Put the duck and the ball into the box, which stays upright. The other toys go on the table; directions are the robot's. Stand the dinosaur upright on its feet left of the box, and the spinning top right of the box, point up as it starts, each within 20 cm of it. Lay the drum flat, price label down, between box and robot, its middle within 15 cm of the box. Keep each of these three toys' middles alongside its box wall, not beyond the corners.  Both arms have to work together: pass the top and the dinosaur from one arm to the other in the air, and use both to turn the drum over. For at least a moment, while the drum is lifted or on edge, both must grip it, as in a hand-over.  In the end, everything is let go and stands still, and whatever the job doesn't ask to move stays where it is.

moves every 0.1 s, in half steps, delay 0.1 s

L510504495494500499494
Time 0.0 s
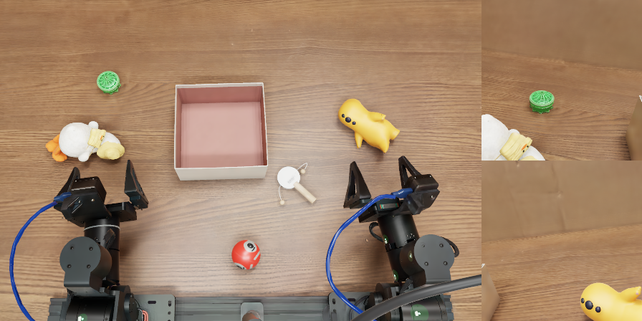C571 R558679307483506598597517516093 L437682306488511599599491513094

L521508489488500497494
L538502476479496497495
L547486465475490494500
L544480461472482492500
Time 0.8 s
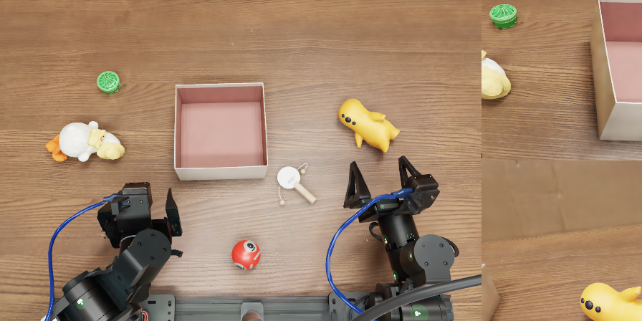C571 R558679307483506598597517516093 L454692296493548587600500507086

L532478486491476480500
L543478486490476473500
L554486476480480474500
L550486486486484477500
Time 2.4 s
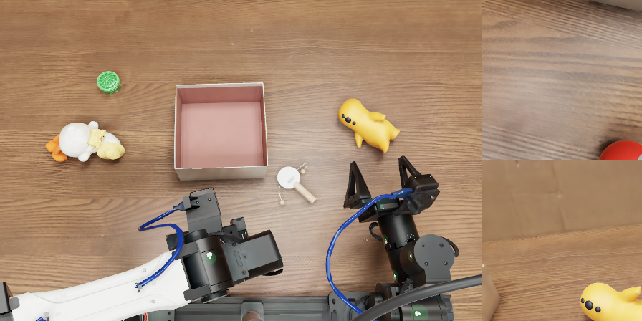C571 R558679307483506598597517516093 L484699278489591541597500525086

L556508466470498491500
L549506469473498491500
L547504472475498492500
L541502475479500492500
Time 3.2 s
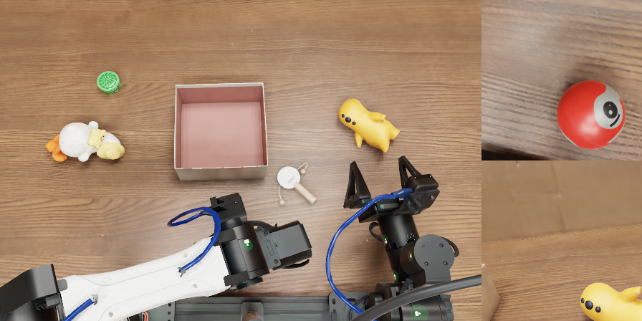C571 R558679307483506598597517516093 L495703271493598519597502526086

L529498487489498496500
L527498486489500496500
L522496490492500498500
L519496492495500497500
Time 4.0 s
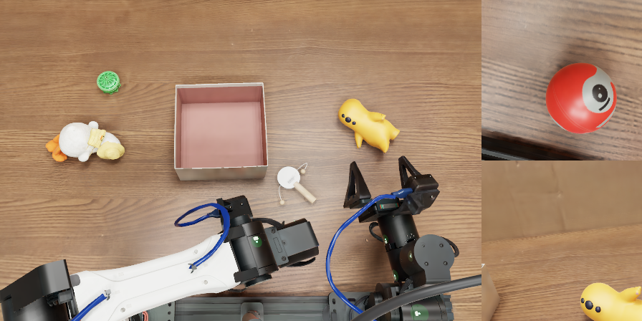C571 R558679307483506598597517516093 L498703269494599513597502526086

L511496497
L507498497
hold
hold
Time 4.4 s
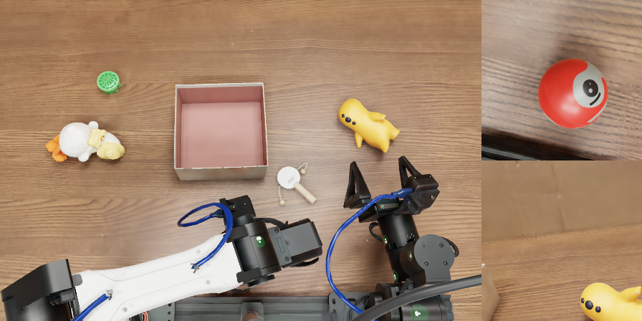C571 R558679307483506598597517516093 L500703268495599512597501526086

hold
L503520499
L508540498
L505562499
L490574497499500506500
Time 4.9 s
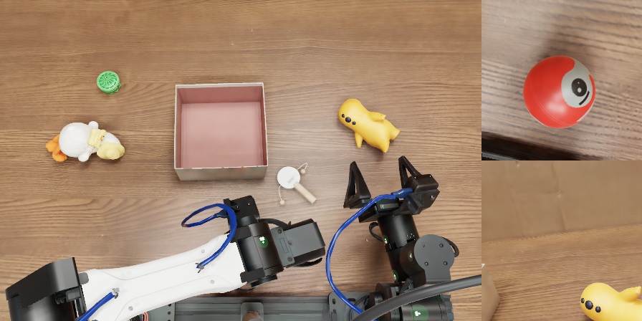C571 R558679307483506598597517516093 L503706269498599513597499526086

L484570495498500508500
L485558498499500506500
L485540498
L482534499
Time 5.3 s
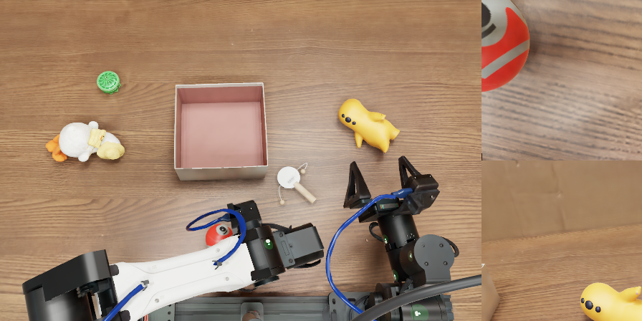C571 R558679307483506598597517516093 L503715269496599512597501526086

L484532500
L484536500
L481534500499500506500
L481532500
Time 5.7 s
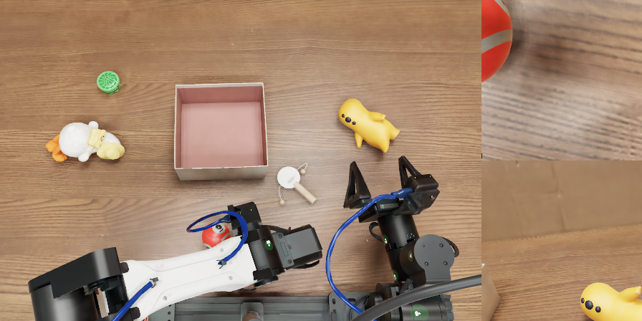C571 R558679307483506598597517516093 L503718269496599512597500526086

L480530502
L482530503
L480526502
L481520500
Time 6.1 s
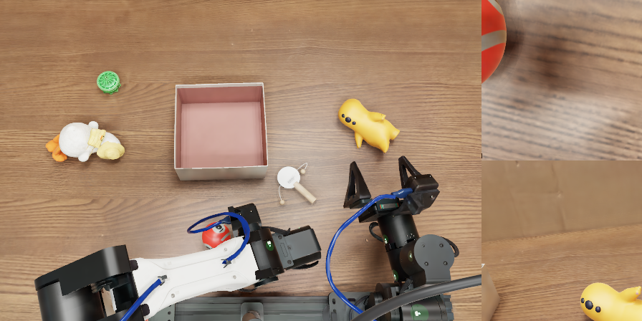C571 R558679307483506598597517516093 L503721269496599512597501526086

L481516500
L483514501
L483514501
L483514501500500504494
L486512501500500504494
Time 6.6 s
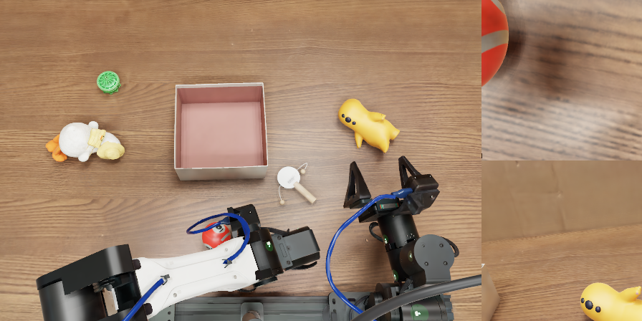C571 R558679307483506598597517516093 L502722268495599512597501526085

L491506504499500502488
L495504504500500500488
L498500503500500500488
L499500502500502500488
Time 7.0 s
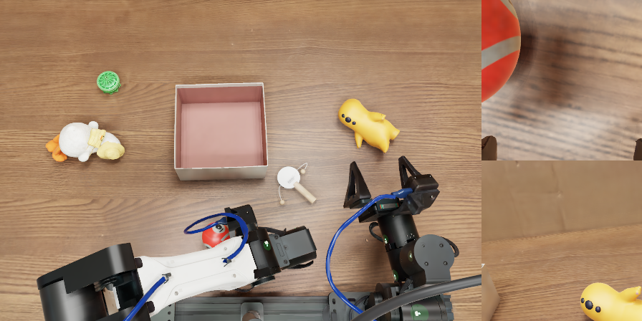C571 R558679307483506598597517516093 L501723269494599512597503526069

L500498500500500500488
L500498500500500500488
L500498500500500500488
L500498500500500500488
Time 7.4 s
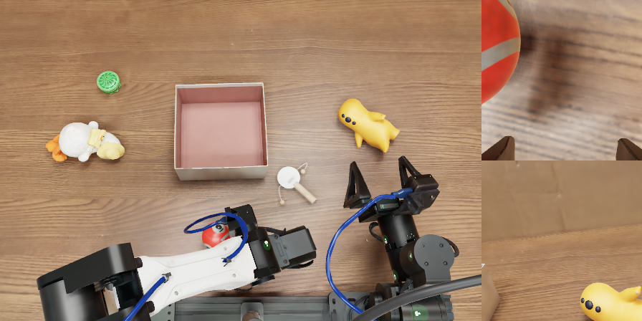C571 R558679307483506598597517516093 L501723269494599512597503526050

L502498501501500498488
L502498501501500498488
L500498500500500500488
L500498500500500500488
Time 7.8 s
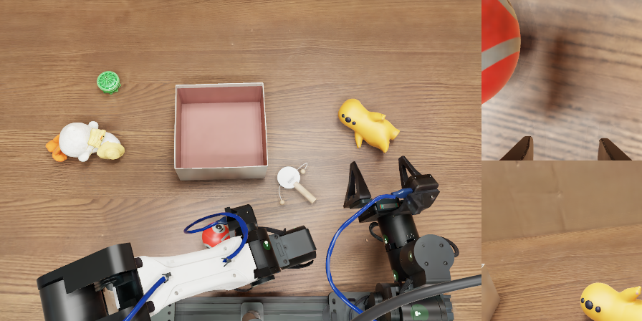C571 R558679307483506598597517516093 L501723269494599512597503526032

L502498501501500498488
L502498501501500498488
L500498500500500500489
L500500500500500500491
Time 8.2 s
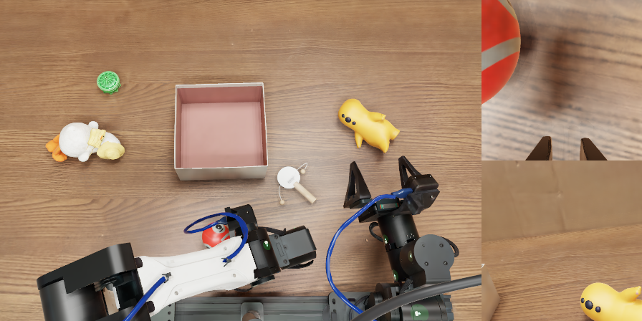C571 R558679307483506598597517516093 L501723269494599512597503526013

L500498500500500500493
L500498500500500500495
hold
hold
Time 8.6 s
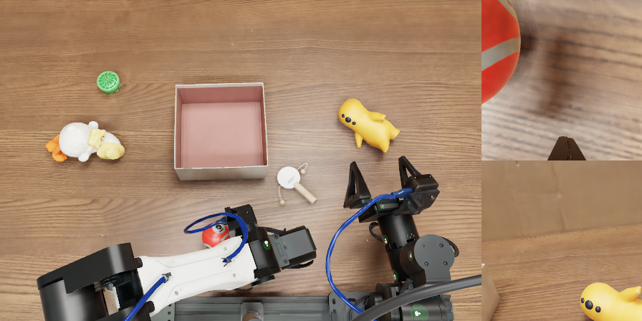C571 R558679307483506598597517516093 L501723269494599512597503526000

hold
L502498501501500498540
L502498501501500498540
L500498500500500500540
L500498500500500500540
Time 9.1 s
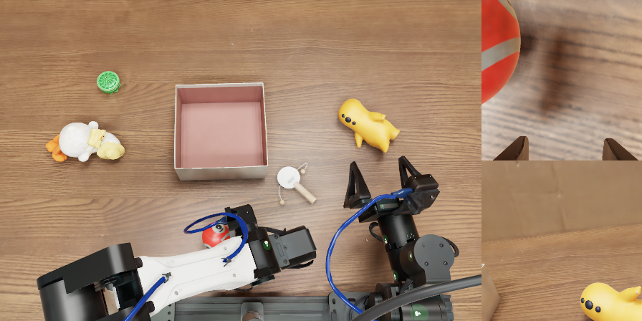C571 R558679307483506598597517516093 L501723269494599512597503526044

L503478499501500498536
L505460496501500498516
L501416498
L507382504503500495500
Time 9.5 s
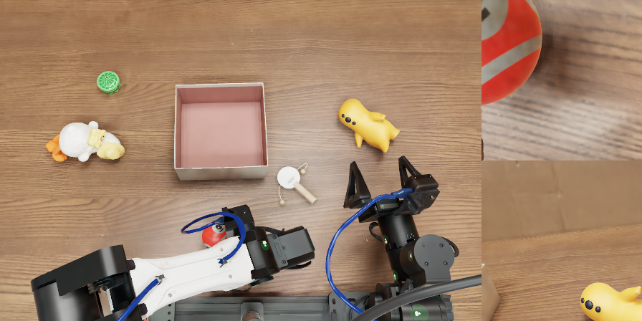C571 R558679307483506598597517516093 L498720268491599511597506525084

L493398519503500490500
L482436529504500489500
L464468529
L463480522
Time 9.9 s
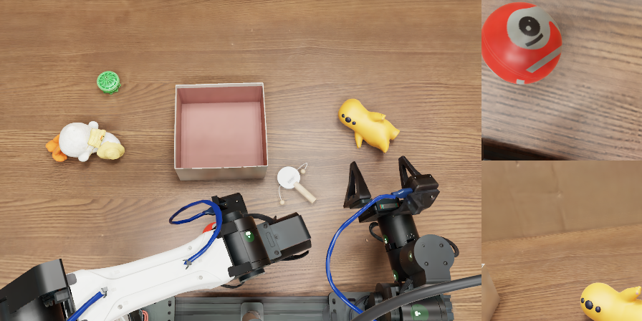C571 R558679307483506598597517516093 L496705271496599512596501527084

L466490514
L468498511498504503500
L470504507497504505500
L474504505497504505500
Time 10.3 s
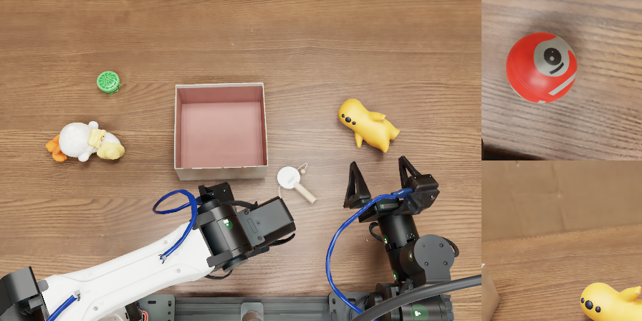C571 R558679307483506598597517516093 L491702275497599513596500527084

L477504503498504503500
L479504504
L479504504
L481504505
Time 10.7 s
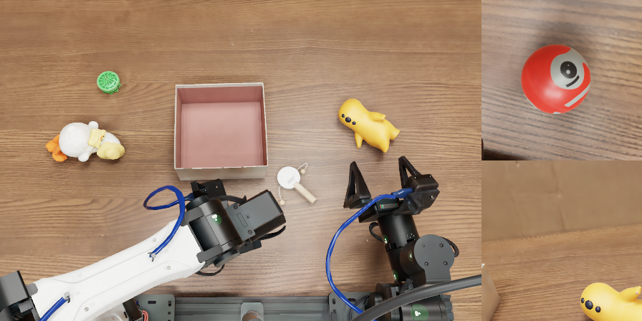C571 R558679307483506598597517516093 L488702276496599513596500527084

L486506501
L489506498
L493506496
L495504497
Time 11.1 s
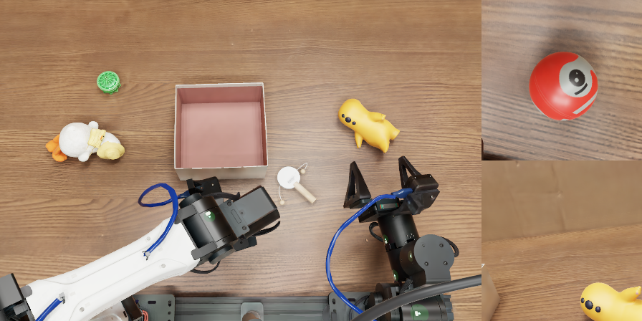C571 R558679307483506598597517516093 L486702277496599513597500526084

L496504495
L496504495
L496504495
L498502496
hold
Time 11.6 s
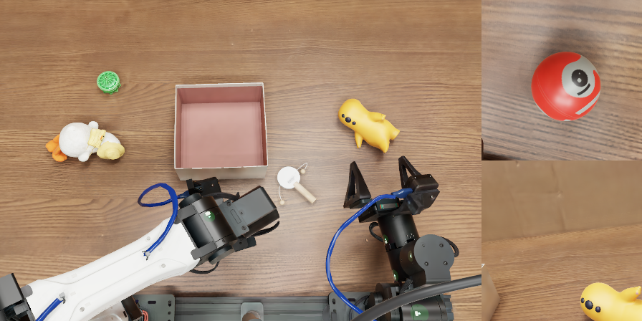C571 R558679307483506598597517516093 L486702276496599513597501526084

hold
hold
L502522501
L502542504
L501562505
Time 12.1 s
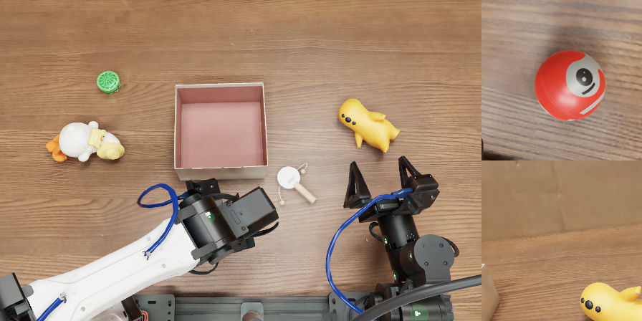C571 R558679307483506598597517516093 L486705276496599513597501526084

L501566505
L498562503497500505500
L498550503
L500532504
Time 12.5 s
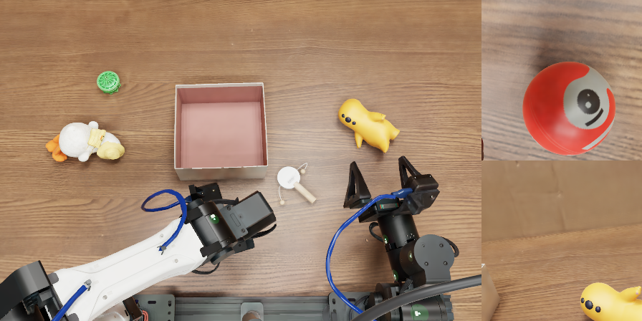C571 R558679307483506598597517516093 L486714277495599512597501526084

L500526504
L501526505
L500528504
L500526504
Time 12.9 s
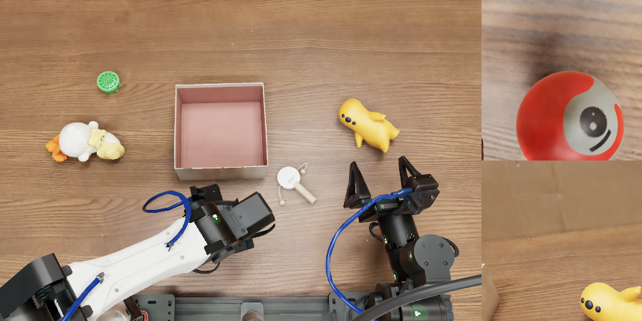C571 R558679307483506598597517516093 L486718277495599512597502526084

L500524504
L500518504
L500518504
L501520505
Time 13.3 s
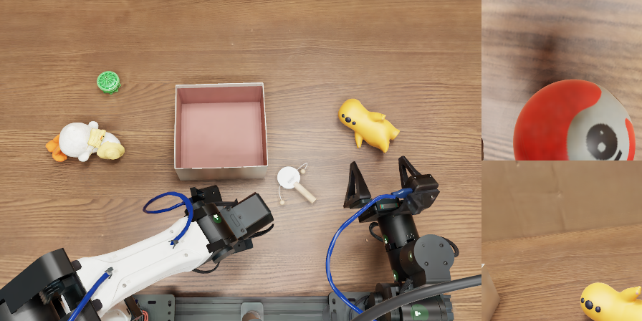C571 R558679307483506598597517516093 L485720277495599512597502526084

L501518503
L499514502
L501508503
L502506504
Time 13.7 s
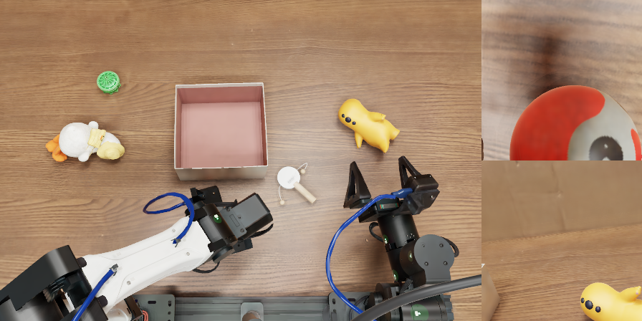C571 R558679307483506598597517516093 L485722277495599512597502526084

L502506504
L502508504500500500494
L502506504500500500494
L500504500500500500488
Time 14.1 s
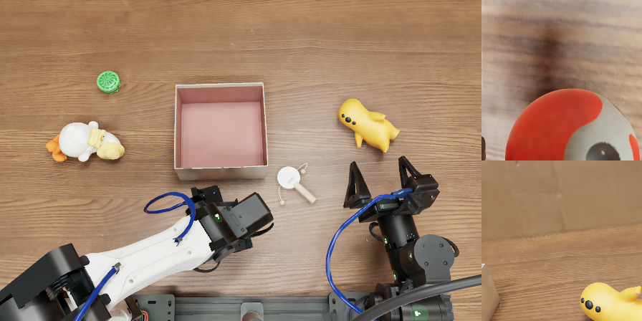C571 R558679307483506598597517516093 L485723278495599512597502526081

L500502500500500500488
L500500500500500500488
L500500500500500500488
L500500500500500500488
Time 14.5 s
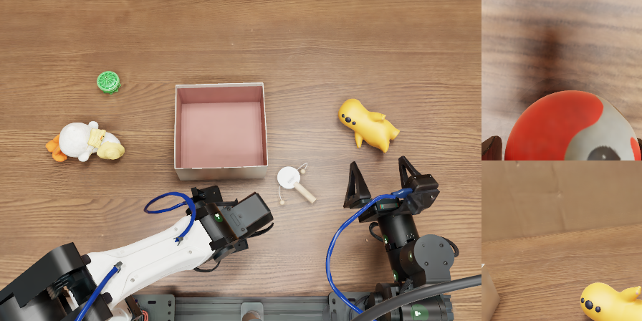C571 R558679307483506598597517516093 L485723278494599512597502526063

L500500500500500500488
L500500500500500500488
L500500500500500500488
L500500500500500500488
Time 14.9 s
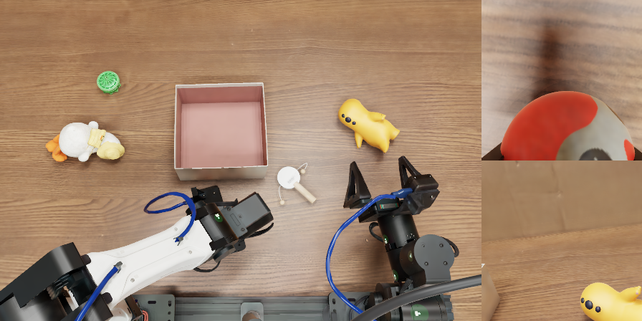C571 R558679307483506598597517516093 L485723278494599512597502526049

L500500500500500500494
L500480500500500500494
L500462500500498500494
L505416508508492502504
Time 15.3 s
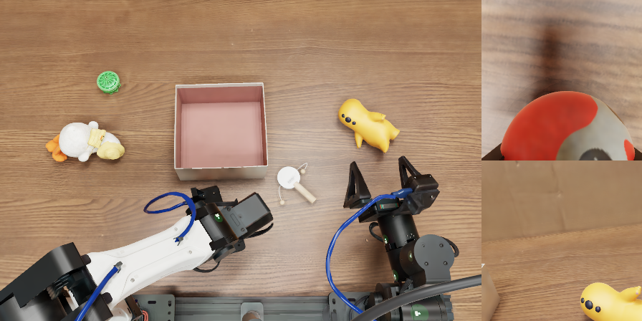C571 R558679307483506598597517516093 L483723276491599509597506525048

L518374520519486500500
L525350541532478498500
L521346550535476500500
L512358573537474504500
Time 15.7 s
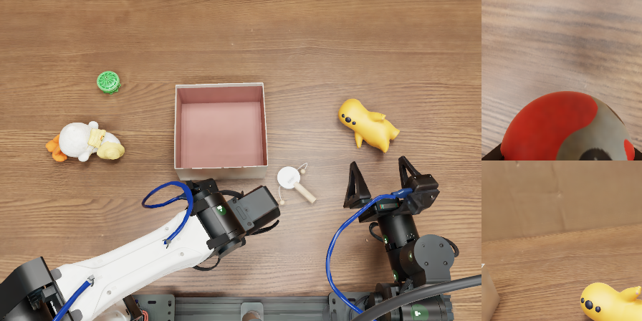C571 R558679307483506598597517516093 L483706278486598512594510531048

L505370592537474504500
L498414604534476506500
L489452608529478510500
L483472602525482513500
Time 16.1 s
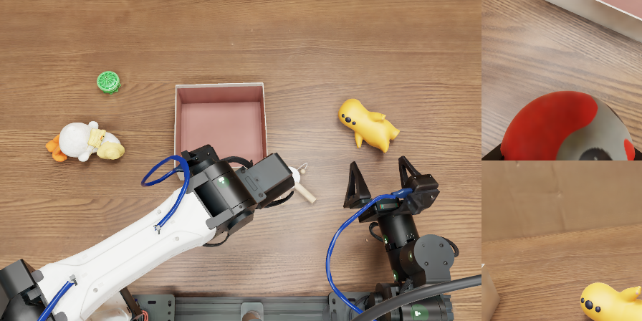C571 R558679307483506598597517516093 L485689291482596523590507544048

L488476574520490510500
L489486573521492508500
L493498582521492508500
L488508593522490511500
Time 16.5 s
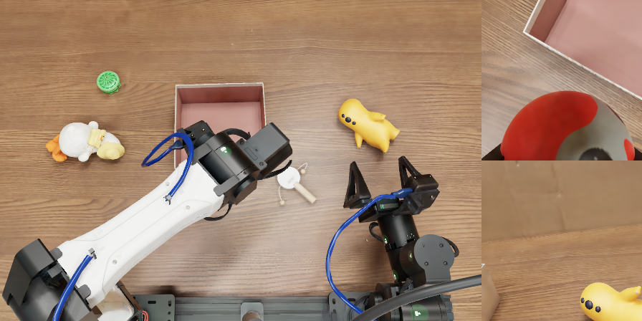C571 R558679307483506598597517516093 L482689302475593527585508551048

L490502571517492510500
L490500571517492510500
L492504579521492508500
L489514592523488512500
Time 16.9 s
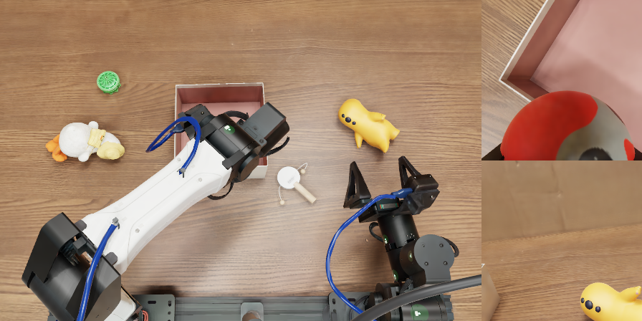C571 R558679307483506598597517516093 L481694315470590532582507557048

L488508567518492513500
L488508567519492511500
L489508577522490511500
L485518587521486512500
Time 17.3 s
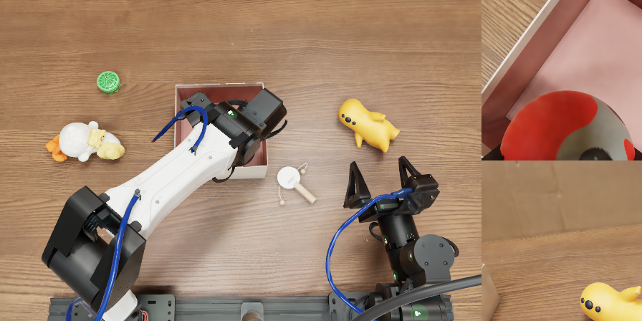C571 R558679307483506598597517516093 L480700325465587535578506562048

L486512566516490512500
L487514564519490511500
L488516570522490511500
L484528577521486512500
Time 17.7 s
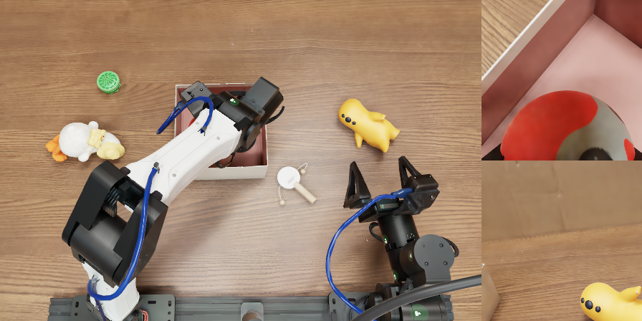C571 R558679307483506598597517516093 L478707334460583538574505567048

L484520558516488512500
L486516547517490510500
L490512543520490510500
L490514540518490509500
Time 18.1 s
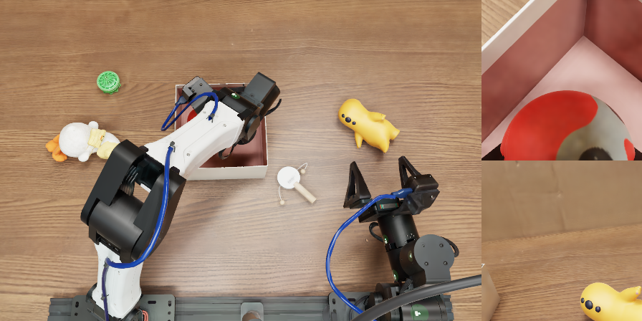C571 R558679307483506598597517516093 L476714341455580540571505570048

L487516534515490509500
L491502527515492507500
L492498521513492506500
L491500518511494504500
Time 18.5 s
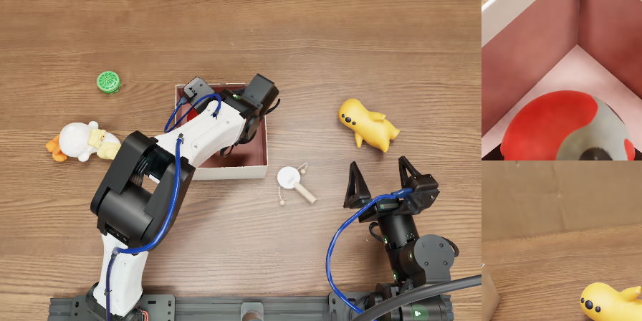C571 R558679307483506598597517516093 L475718343453578541570505572048

L491506515509494505500
L488508512508496507500
L488508509506496506500
L486508508505496508500
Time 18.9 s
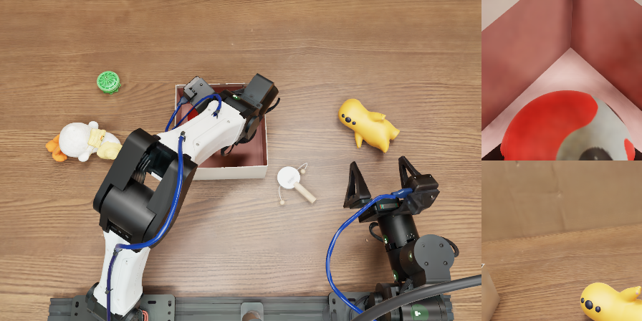C571 R558679307483506598597517516093 L475720345453578542569502572048

L485510505505496508500
L488508504505496508500
L489502503503498507500
L489498503503498507500
